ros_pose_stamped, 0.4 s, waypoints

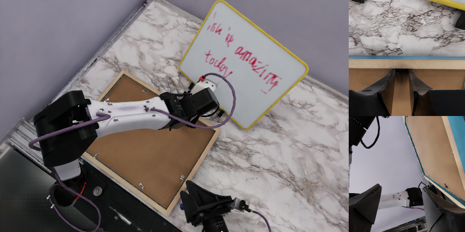R 163 -23 117, 61 75 -27, -39 -1 -92, 66. L 379 103 32, 55 1 -83, 2 -100 0, 22. Camera 129 15 771, 28 17 -95, 55 -83 1
right_pose: {position: {x: 0.1628, y: -0.0232, z: 0.1172}, orientation: {x: -0.702, y: 0.377, z: -0.115, w: 0.593}}
right_gripper: {position: 0.0663}
left_pose: {position: {x: 0.3791, y: 0.1035, z: 0.0323}, orientation: {x: -0.958, y: -0.008, z: -0.287, w: 0.002}}
left_gripper: {position: 0.0216}

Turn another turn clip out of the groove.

right_pose: {position: {x: 0.1629, y: -0.0232, z: 0.1173}, orientation: {x: -0.702, y: 0.377, z: -0.114, w: 0.593}}
left_pose: {position: {x: 0.3772, y: 0.1073, z: 0.0254}, orientation: {x: -0.959, y: -0.014, z: -0.283, w: 0.008}}
left_gripper: {position: 0.0221}
